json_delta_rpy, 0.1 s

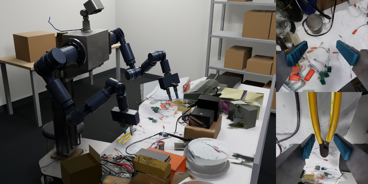R 349 -185 42, 7 22 -97, -99 15 -3, 41. L 523 218 137, 35 -18 -92, -44 -90 0, 62. Camera 950 -1678 884, -32 88 -34, 94 34 0

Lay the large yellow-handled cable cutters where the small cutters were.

{"right": {"position": {"x": 0.1, "y": 0.4, "z": -7.9}, "rotation": {"roll": 0.0, "pitch": 0.2, "yaw": 0.1}, "grip": 0.00}}
